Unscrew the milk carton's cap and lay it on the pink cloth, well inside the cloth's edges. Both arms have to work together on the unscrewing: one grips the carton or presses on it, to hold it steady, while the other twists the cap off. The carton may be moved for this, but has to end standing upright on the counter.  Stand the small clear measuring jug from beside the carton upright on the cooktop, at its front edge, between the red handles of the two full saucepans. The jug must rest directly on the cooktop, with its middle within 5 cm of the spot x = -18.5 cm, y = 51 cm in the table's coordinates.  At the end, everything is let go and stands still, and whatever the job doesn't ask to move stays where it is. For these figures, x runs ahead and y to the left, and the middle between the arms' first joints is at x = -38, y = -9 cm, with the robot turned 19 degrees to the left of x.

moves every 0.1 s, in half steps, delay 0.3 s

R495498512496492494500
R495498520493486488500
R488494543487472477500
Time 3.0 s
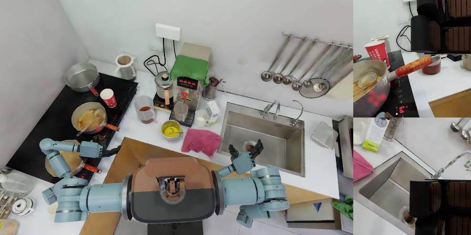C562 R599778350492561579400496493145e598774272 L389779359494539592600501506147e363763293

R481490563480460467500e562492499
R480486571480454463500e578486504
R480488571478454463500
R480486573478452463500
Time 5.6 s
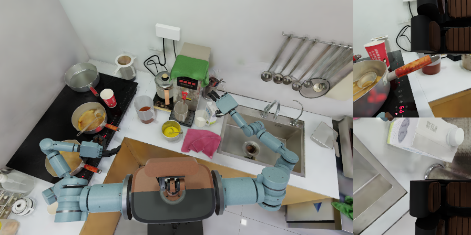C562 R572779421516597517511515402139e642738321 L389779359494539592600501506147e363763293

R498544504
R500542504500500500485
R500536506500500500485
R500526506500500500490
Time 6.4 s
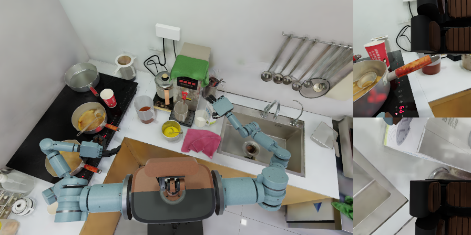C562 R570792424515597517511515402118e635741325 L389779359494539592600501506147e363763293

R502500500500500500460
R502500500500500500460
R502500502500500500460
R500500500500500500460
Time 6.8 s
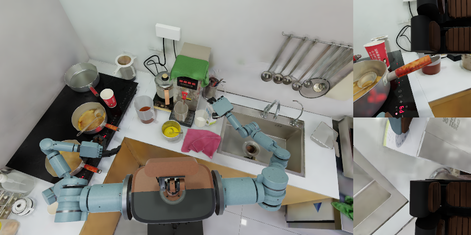C562 R569792424515597517511515402081e635741325 L389779359494539592600501506147e363763293

R502498502
R502496504
R506492510
R507488512
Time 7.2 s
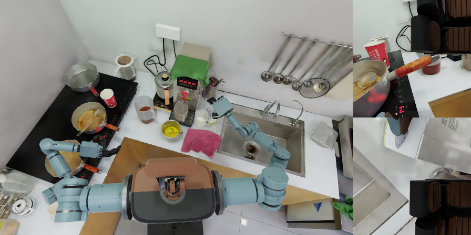C562 R570792424516597517511515402080e635741325 L389779359494539592600501506147e363763293

R507478512
R506470510
R504474508
R504480506
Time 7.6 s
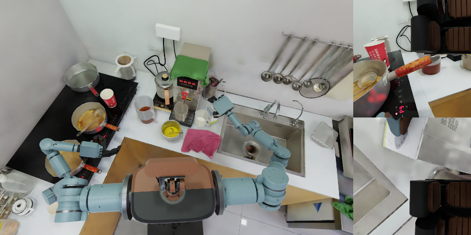C562 R571791426516597516511515402080e635739326 L389779359494539592600501506147e363763293

R502490502
R500496502e500508496
hold
hold
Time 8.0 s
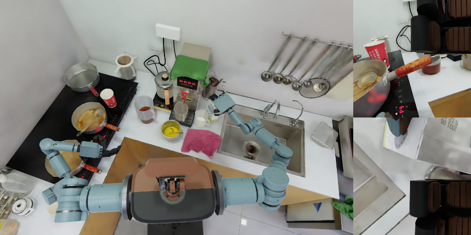C562 R571787427516597517512515402080e636737327 L389779359494539592600501506147e363763293

hold
hold
hold
hold
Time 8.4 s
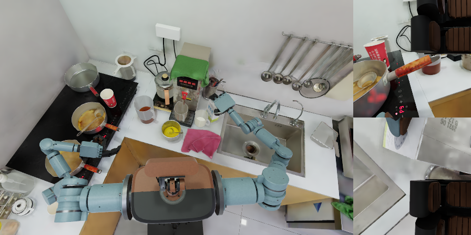C562 R572787427516597517511515402079e637738326 L389779359494539592600501506147e363763293

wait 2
R516498493500502500490 L516490497504500500500
R535496488500504500490 L534482494508500500500
R571492475500510500490 L571464487518498501500
R600488463500514500490 L601448481526496501500e533534448
R572492425500514502490 L619458478530498499500e543534438
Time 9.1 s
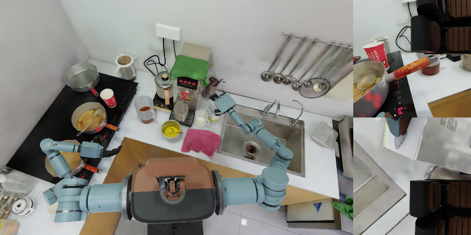C562 R574786426516597516511515402079e639738324 L391777358494538592600502506147e365765291

R533494393500514500490 L629476474530502501500
R480500383496512504490 L633496482528504499488
R444506383496508506490 L635514485528508499488
R415508388496506508490 L635526485526510499492
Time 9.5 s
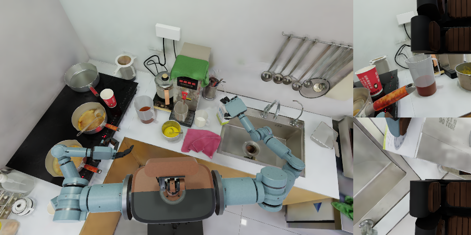C562 R589783415520597517502517401079e648740310 L413769355492519598600501508147e375771283

R411506400498506506490 L635530487524508499494
R404506417498510506490 L635530487522508497490
R403506433498516504490 L633530484522508497494
R394506447498518506490 L633534486522508499491
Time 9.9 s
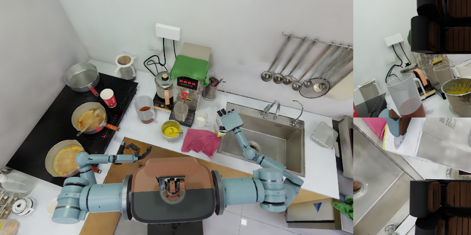C562 R578783392520597515494517402079e645752295 L442772352498496600600500502129e394777271

R392504457498518504490 L633534488524508499493
R392502465498518504490 L633536490526510497489
R391502471500518504490 L633538490526510497493
R405508475500516502490 L626540494512504499500
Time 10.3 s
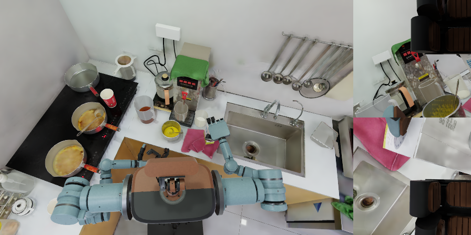C562 R558784379521597512481516403079e627766293 L470779350504476597600500496112e411775260

R417514478500512502490 L618542498
R453522486500506502490 L614544504
R484528491 L614548508
R498520494 L608548509
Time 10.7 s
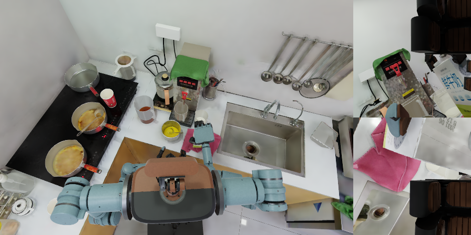C562 R538785374521597509468516407079e601773293 L497787349508462592600501492100e425771258

R498508494 L602548509
R498502496 L574534508
L546520506e508494538
L522510503e495502522
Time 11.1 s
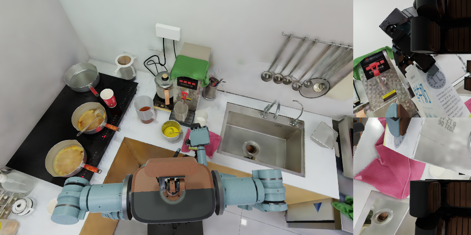C562 R534790372521597509467516407079e596773292 L518797350508462592600500492100e436767263

L506502498
hold
hold
hold
